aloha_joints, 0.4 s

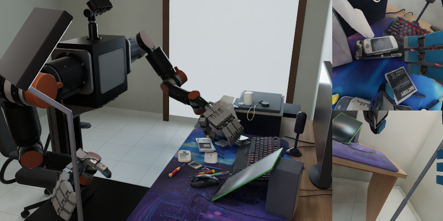R joints 87 -102 46 58 -95 -129 -3, 277 -485 104, 93 0 -36, 12 94 31, 141, tips -102 -34 149, -164 -200 127, -135 -219 125, -105 -237 123. L joints -124 -83 -51 58 -84 -13 -86, 601 175 44, 26 46 -85, 95 -28 14, 43, tips -100 61 138, -106 126 140, -73 131 134, -43 140 126. Camera 847 -1352 754, -32 88 -34, 94 34 0
[-2.170, -1.450, -0.891, 1.019, -1.474, -0.225, -1.502, 0.29, -0.100, 0.061, 0.138, -0.106, 0.126, 0.140, -0.073, 0.131, 0.134, -0.043, 0.140, 0.126, 1.516, -1.778, 0.812, 1.012, -1.660, -2.256, -0.046, 1.00, -0.102, -0.034, 0.149, -0.164, -0.200, 0.127, -0.135, -0.219, 0.125, -0.105, -0.237, 0.123]

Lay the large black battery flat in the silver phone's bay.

[-2.180, -1.445, -0.872, 1.026, -1.447, -0.217, -1.535, 0.29, -0.100, 0.061, 0.138, -0.106, 0.127, 0.140, -0.073, 0.131, 0.134, -0.043, 0.140, 0.126, 1.516, -1.778, 0.812, 1.012, -1.660, -2.256, -0.046, 1.00, -0.102, -0.034, 0.149, -0.164, -0.201, 0.127, -0.135, -0.219, 0.125, -0.105, -0.237, 0.123]
